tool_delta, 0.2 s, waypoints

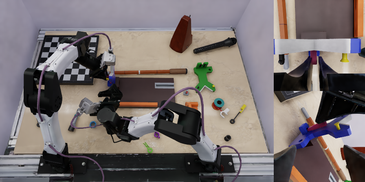R -129 848 449, -34 15 93, 44 -85 30, 86. L -149 860 543, 71 70 -4, -2 -4 -100, 10. Camera 957, -1 88 48, 100 1 0

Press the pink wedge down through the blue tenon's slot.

R500500500500500500501 L493501508500500500490
